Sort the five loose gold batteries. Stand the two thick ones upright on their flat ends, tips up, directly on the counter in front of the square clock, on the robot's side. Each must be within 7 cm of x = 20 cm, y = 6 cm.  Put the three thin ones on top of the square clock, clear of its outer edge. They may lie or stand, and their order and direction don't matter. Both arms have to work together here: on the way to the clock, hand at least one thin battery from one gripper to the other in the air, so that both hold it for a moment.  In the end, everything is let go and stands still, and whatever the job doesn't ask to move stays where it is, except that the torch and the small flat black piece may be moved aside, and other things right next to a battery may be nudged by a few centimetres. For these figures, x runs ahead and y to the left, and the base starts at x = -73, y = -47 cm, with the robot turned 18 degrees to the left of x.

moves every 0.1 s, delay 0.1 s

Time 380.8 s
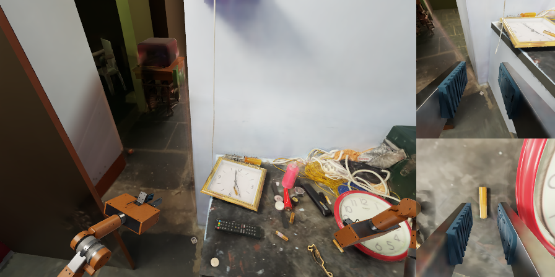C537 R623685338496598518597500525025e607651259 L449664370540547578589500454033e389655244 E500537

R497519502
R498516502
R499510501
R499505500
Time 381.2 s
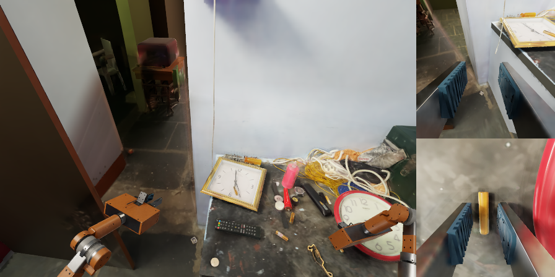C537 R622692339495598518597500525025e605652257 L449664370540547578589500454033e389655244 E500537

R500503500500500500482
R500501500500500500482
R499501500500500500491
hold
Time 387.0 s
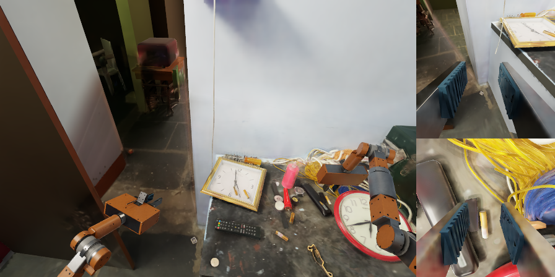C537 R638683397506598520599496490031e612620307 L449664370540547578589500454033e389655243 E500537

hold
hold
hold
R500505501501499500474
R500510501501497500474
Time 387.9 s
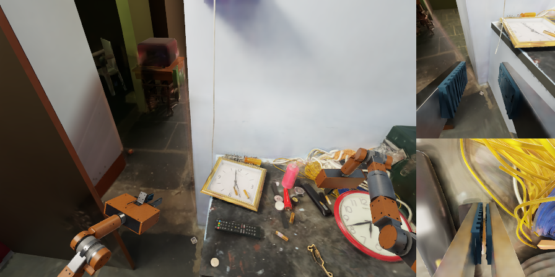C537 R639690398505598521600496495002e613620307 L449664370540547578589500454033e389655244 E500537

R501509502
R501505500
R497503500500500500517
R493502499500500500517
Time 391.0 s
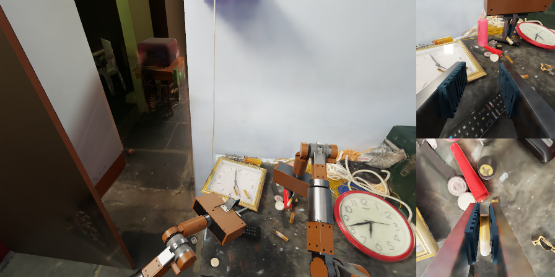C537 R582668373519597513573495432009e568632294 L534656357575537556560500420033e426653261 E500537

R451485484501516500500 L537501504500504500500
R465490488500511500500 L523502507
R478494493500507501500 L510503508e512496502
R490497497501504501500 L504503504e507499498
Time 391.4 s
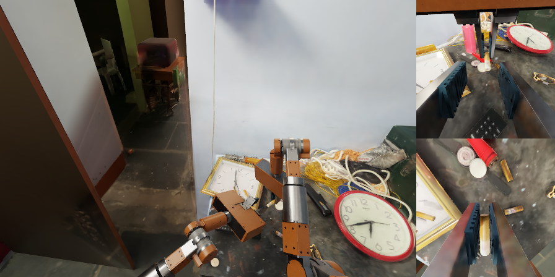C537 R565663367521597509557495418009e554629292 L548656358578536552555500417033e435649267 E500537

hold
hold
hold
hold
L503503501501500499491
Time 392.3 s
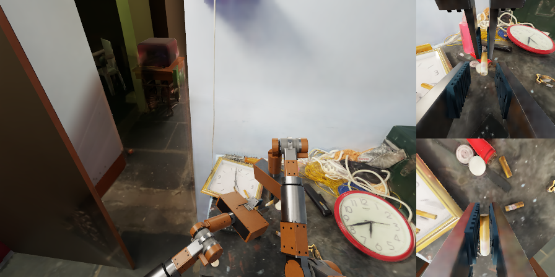C537 R564662367521597509555496417009e553628292 L552659360578535552555500417026e439648267 E500537

L514506507
L509504505
L505502503e500497508
L502501502500501500482e497499506
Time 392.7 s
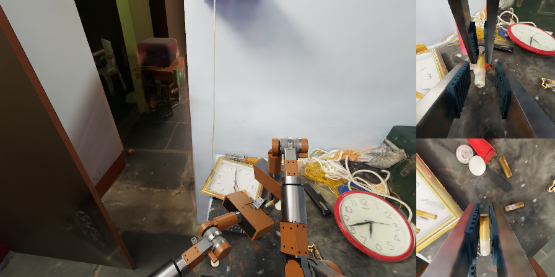C537 R564662367521597509555496417009e552628292 L557661362578535552555499417025e443645269 E500537

L500500500500501500482
L500500500500500500491
hold
hold
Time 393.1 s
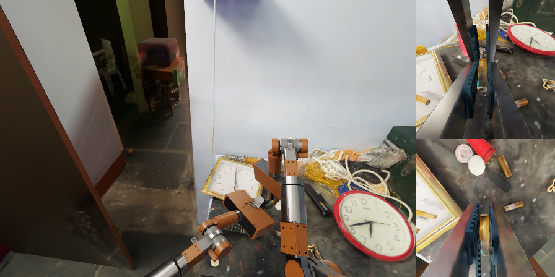C537 R564662366521597509555495417009e552628292 L557661363579534551555500416009e443645270 E500537

hold
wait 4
R500500500500500500523
R500499500500500500523
R504497502499500500514
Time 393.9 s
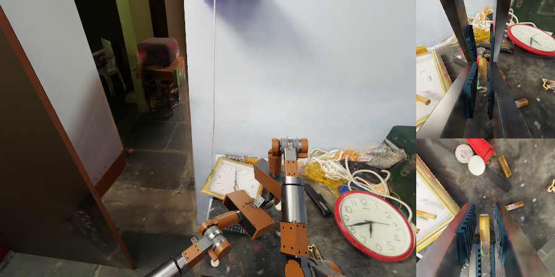C537 R564662366521597509555495416023e553628292 L557661363579534551555500416009e443645270 E500537

R508495504
R517496507497496504494 L491503505500498500500
R525499509494492507494 L483505509500497500500
R536511510488486513500 L470509518500494500500e485506500
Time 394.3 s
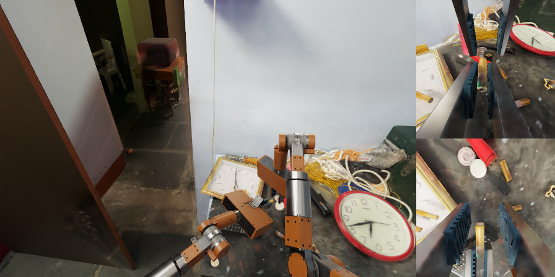C537 R568661369516598506559495420027e558626297 L555662364578534552556500417009e442645270 E500537

R543522510483480520500 L459510527500491500500
R547529509483480521500 L450512533500490500500
R545532508483479520500 L445513536500489500500
R532530503487485514500 L444514537500488500500
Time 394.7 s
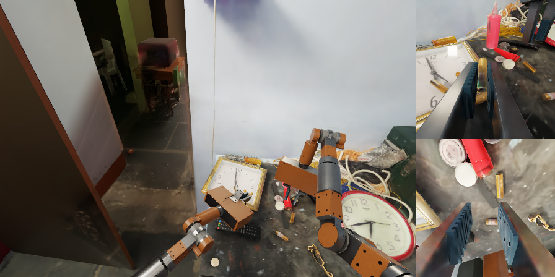C537 R585672372489598482582498443026e579619310 L536666376570535562567500425009e435648269 E500537

R519524499492491510500 L446513537500488500500
R506518497496495505500 L457514534500491500500
R498511496 L469515531500493500500
R497507498 L484518526500495500500
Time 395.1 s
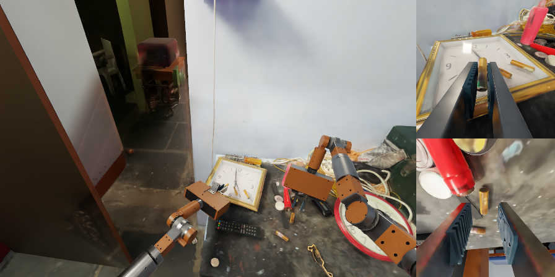C537 R592681372480593470589504454026e594610317 L516672392559534573577501437009e432648270 E500537

R499502499 L498519520499497500500
L504515513
L506511510
L504507506
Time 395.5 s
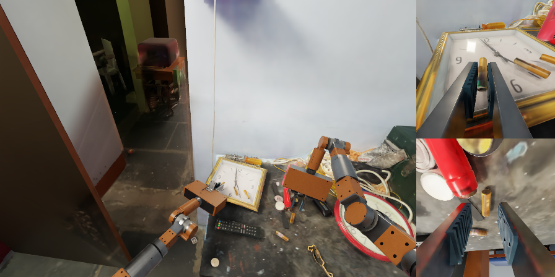C537 R591682372481594470589504454026e594611316 L514680399556535575580500440009e436645274 E500537

L502503503
L501501501
hold
hold
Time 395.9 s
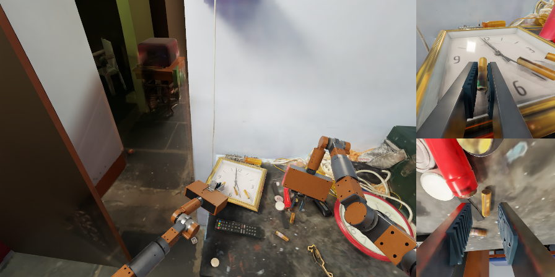C537 R591682372481594470589504454026e594611316 L515681401556535575580500440009e437644276 E500537

hold
R500505498499501501492 L500500500500500499524
R501509496499502501492 L500500500501500500524
R500514493499502501500 L498499496500500500515
R497520492499502501500 L496497493
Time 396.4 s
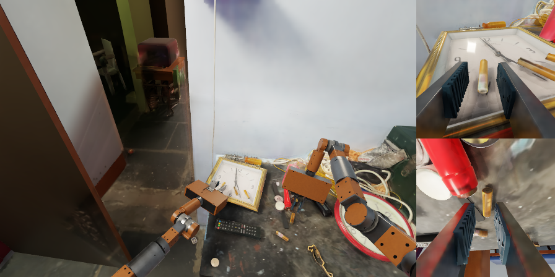C537 R590685370479593469588504453019e594612316 L515680401556534575580500440031e436644275 E500537

R495519493 L488490490
R494515494 L480486486
R496509497 L467484484
R499505498 L455482483
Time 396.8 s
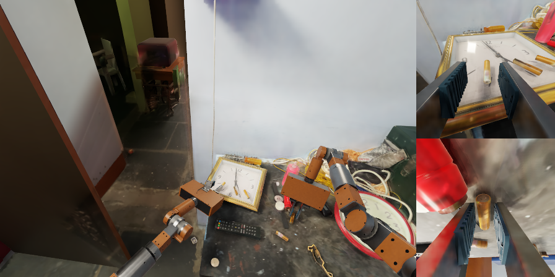C537 R590691368478593469587504451018e594615314 L508675396557534575580500440033e428648271 E500537

R501502500500501500490 L445484484
R503499502500501500490 L439484484
R503499501 L442486486
L448488487
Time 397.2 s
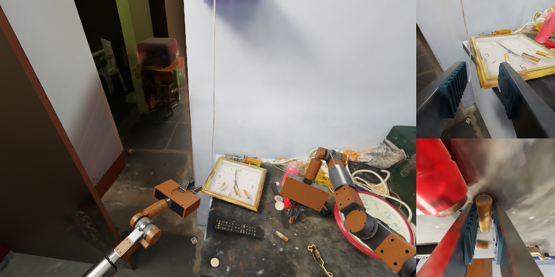C537 R589692368478593469587505451013e594615314 L484667389556534575580500440033e405652265 E500537

L462492491
R500501500500500500505 L474495496
L488497498
L497500500
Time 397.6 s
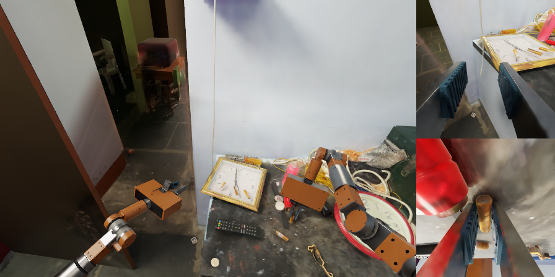C537 R589692368478593469587505451012e594615314 L470663386556534575580500440033e390651263 E500537

hold
hold
R496497498
R492493497
R486487497502499499500
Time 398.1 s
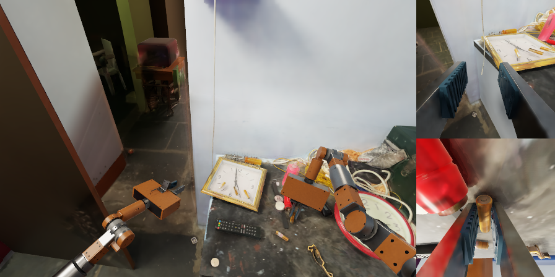C537 R589691368478593470587505450012e592616313 L470663386556534575580501440033e389651263 E500537

R481481497504499499500
R468478500512498496500
R458477502520496493500
R445477503528494491500
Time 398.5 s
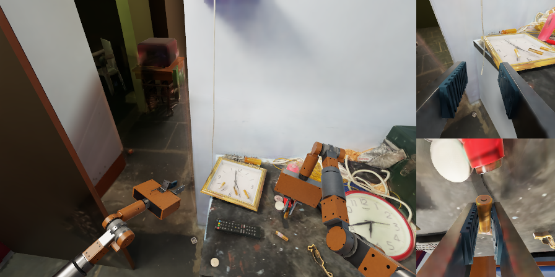C537 R579682368483597483588507452012e579625304 L470663386556534575580501440033e389651263 E500537

R439477506534493489500
R434482505536492488500
R434487504536493488500
R433499502535493488500
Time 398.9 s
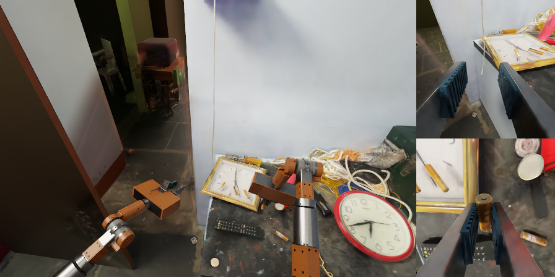C537 R554672373500594534594512467012e557639278 L470663386556534575580501440033e389651263 E500537

R434509501535492487500
R436518500534492487500
R439525500533493488500e507513452
R451527499525494491500e505507476
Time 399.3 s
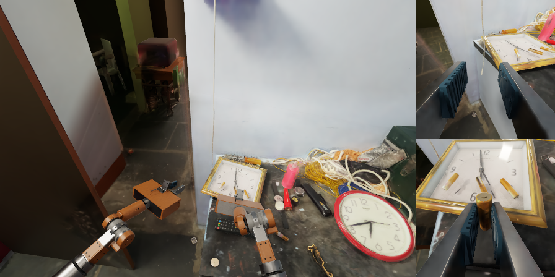C537 R526674376511559580598507482012e550647249 L470663386556534575580501440033e389651263 E500537

R462527499517495493500
R481523500509497496500
R494520500503498498500
R499511501
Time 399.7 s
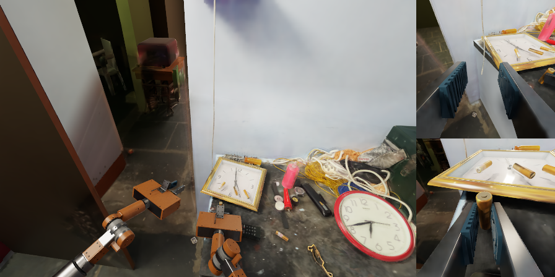C537 R513685376510539591599501489012e551649244 L470663386556534575580501440033e389651263 E500537

R500506500
R500503500
hold
hold
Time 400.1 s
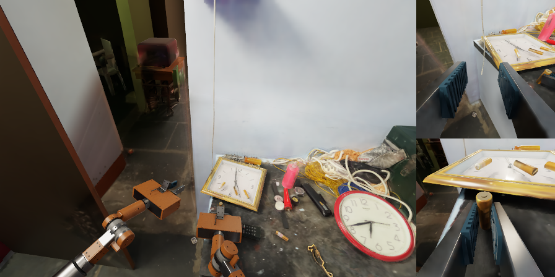C537 R513687376510538592599501489012e552649245 L470663386556534575580501440033e389651263 E500537

hold
R500500499500500501520
R500500499500500500520
R498497496500500500511
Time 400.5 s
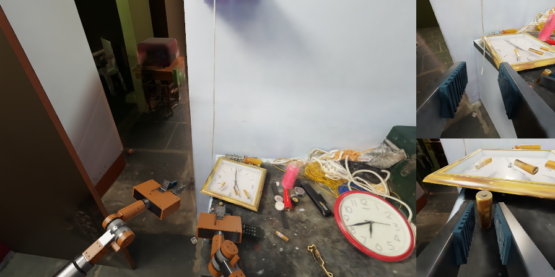C537 R513687376510538592599501489025e552649245 L470663386556534575580501440033e389651263 E500537

R496494493
R503490488500498500500
R510487484499496499500
R524487479498492499500
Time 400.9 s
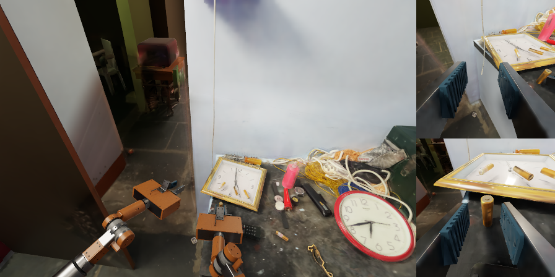C537 R513683373507538592600501492031e555650240 L470663386556534575580501440033e389651263 E500537

R535487476497487499500
R550490475497483497500
R558491475496480497500
R562493476496479496500
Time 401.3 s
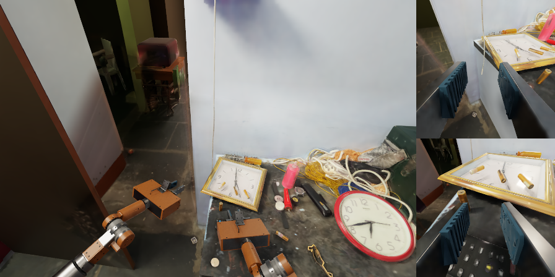C537 R528678362487543589599501514031e583655232 L470663386556534575580501440033e389651263 E500537

R561494476497479496500
R564499477497479496500
R565504476497479496500
R566509477497479495500
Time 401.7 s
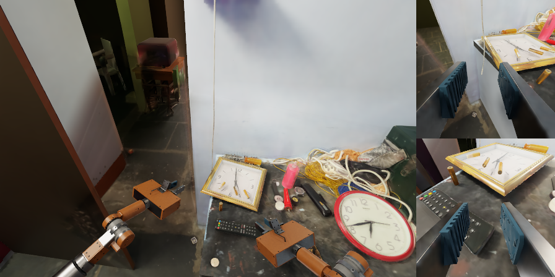C537 R553676351460549577589501546031e637643238 L470663386556534575580501440033e389651263 E500537

R565512477496479495500
R560512482496482495500
R552512488497485496500e533451504
R533512495498489497500e508491488
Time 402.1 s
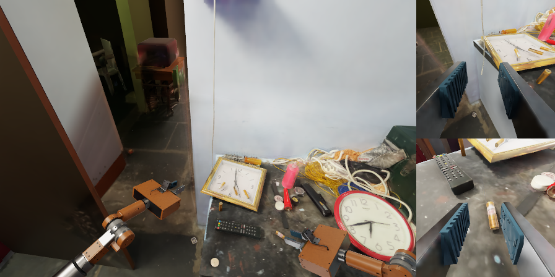C537 R574680341442555560572500570031e671612247 L469663386556534575580501440033e389651263 E500537

R525516499499490499500e497508484
R513515503499493500500e493514489
R502511505e491515495
R496504502
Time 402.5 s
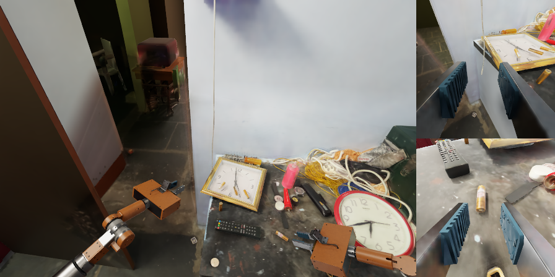C537 R581685342437557553564499577031e672613245 L470663386556534575580501440033e389651263 E500537

R498500499
hold
hold
hold
R496503500500500500493
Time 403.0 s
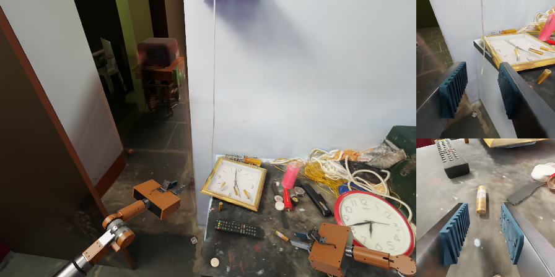C537 R580685342437557552564500577031e670615245 L470663386556534575580501440033e389651263 E500537

R493505501501500500493
R489508504
R486511506e484522500
R487509507e482523497
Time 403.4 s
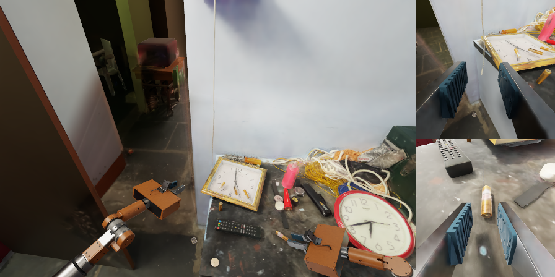C537 R576688343436557552563499578025e668617246 L470663386556534575580501440033e389651263 E500537

R489508506
R493505504
R496502502
R499502501500500500483e494508495
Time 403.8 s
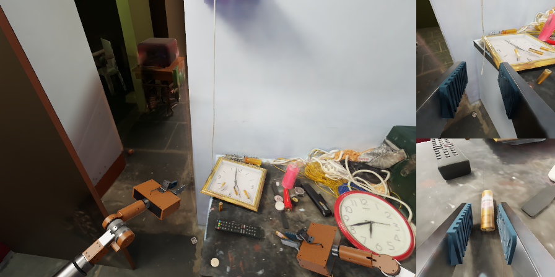C537 R573690345437557553563499577025e663623246 L470663386556534575580501440033e389651263 E500537

R500502499499500500483e494508492
R500501499500500501493
hold
hold
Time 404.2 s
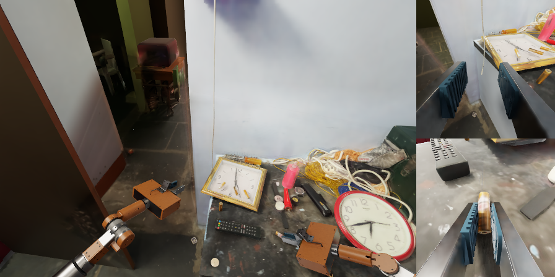C537 R573690346436556553563499577012e662625245 L470663386556534575580501440033e389651263 E500537

hold
R500500500500500500505
R498496501
R497493502
R492487505498502500500
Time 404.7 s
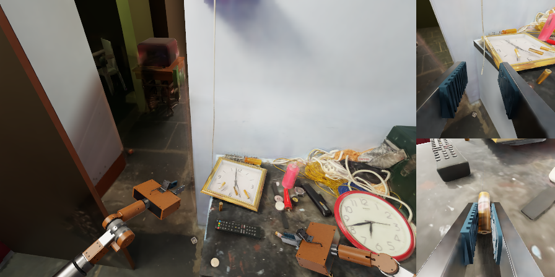C537 R572690346436556553564500577012e662625245 L470663386556534575580501440033e389651263 E500537

R487481508497503500500
R481478512492508502500
R478479514486514504500e484512520
R475482516479520505500e472522524
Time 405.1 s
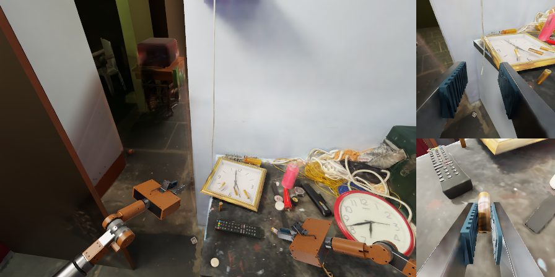C537 R567684348441562552571510570012e660625252 L470663386556534575580501440033e389651263 E500537

R473486514474525507500
R472486515474526507500
R472488515473526507500
R472488515473526507500
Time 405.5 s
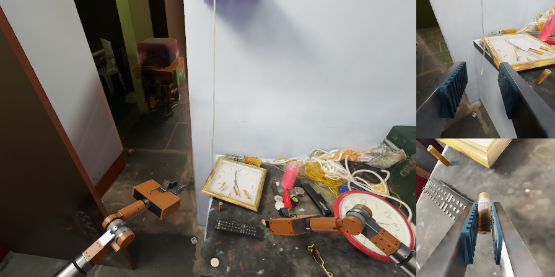C537 R556679354454577543588538527012e645633266 L470663386556534575580501440033e389651263 E500537

R471488515473526507500
R470491514473526507500
R470494513473526507500
R471498513473526507500e449499532
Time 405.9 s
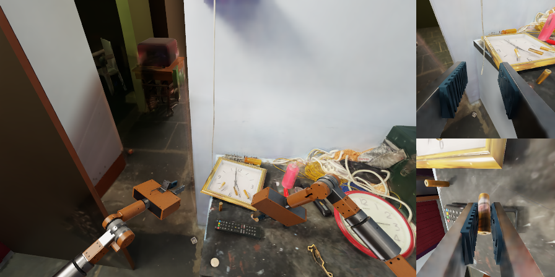C537 R545676359460588525584546471012e625635285 L470663386556534575580501440033e389651263 E500537

R472501513472526507500e450496527
R471503512472526508500
R471503513472526507500
R473504512472525507500
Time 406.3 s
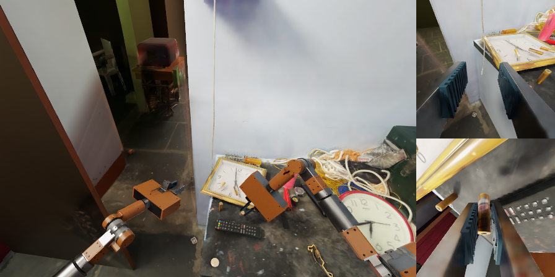C537 R534678365457590503556530423012e605633297 L470663386556534575580501440033e389651263 E500537

R473504512474525507500
R479510509480519505500
R485515507486513504500
R492518503492507502500
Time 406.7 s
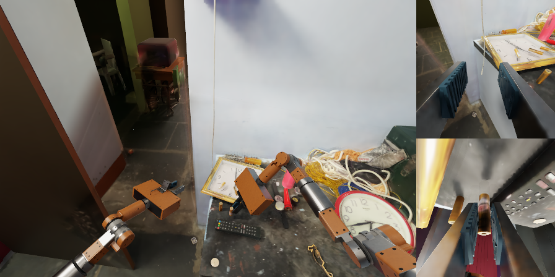C537 R525682369447584487526502403012e592627305 L470663386556534575580501440033e389651263 E500537

R496519499497502501500
R498512499
R500506499
R500503500
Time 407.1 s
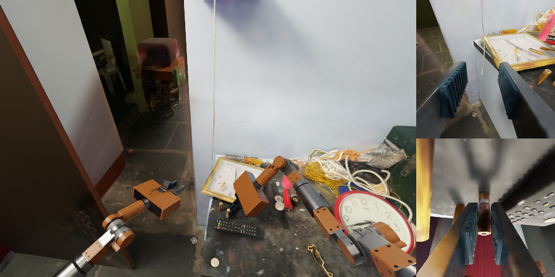C537 R523687370445582486521497402012e589626306 L470663386556534575580501440033e389651263 E500537

hold
hold
hold
R501501499500500499520
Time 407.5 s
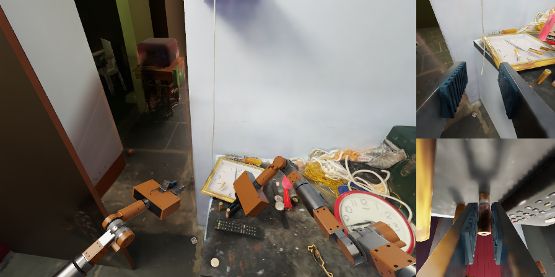C537 R523687370445582486521498402012e589626306 L470663386556534575580501440033e389651263 E500537

R502500499500500499520
R503496501500500500511
R504492503
R506485502
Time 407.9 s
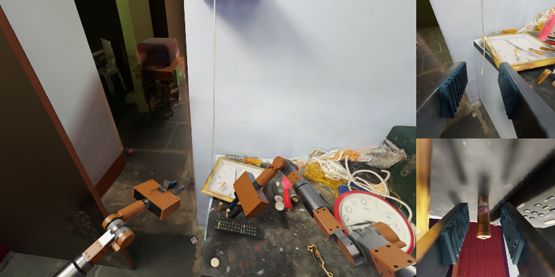C537 R524687369446583486521497402032e590626306 L470663386556534575580501440033e389651263 E500537

R510480501
R516474497
R521470493
R524470491
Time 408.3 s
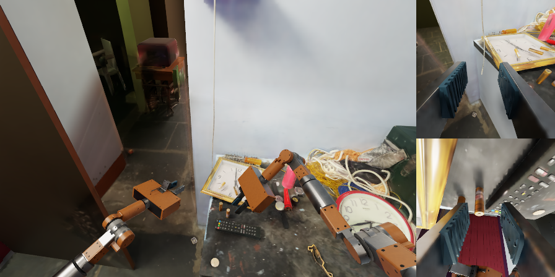C537 R529677369446583486521497402032e594626306 L470663386556534575580501440033e389651263 E500537

R525470489
R519478491e509505494
R512486495e503504496
R504494497
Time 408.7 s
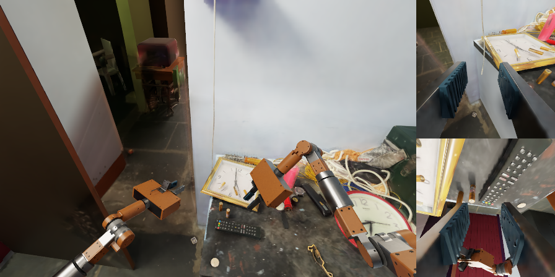C537 R538665365446583486521498402032e601627304 L470663386556534575580501440033e389651263 E500537

hold
hold
hold
hold
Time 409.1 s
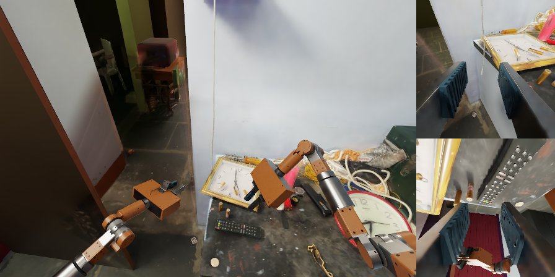C537 R538664364446583486521498402032e601627304 L470663386556534575580501440033e389651263 E500537

hold
hold
hold
hold
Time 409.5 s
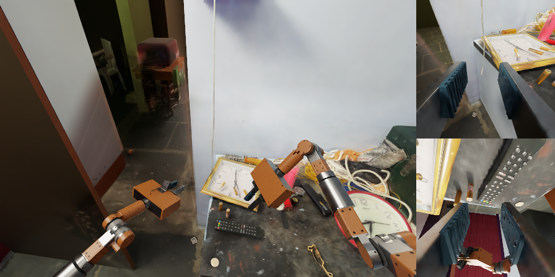C537 R538664364446583486521497402032e601627304 L470663386556534575580501440033e389651263 E500537

hold
hold
hold
hold
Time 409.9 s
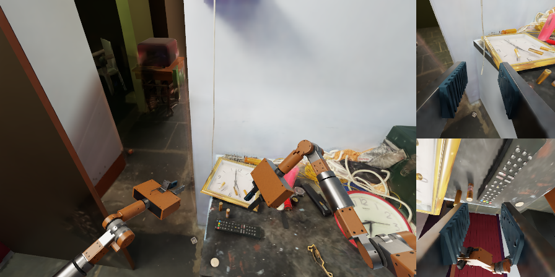C537 R538664364446583486521497402032e601627304 L470663386556534575580501440033e389651263 E500537

hold
hold
hold
hold
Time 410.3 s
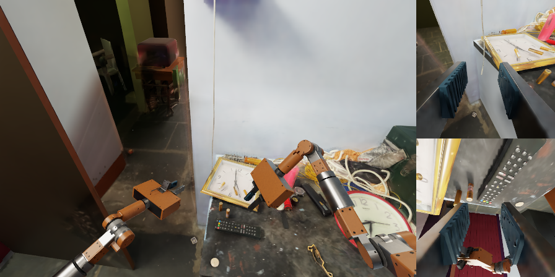C537 R538664364446583486521497402032e601627304 L470663386556534575580501440033e389651263 E500537

done
